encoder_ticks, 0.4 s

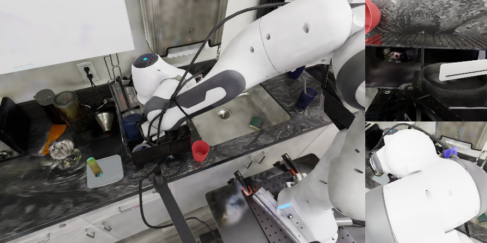R joints 40 13 7 -118 -3 132 47, 398 427 179, 0 -1 -100, -2 100 -1, 78. Camera -45 490 810, 59 -22 -78, -35 -94 0
2503,2201,2132,704,2018,3546,2579,78

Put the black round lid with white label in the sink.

2476,2069,2110,632,2045,3488,2513,38
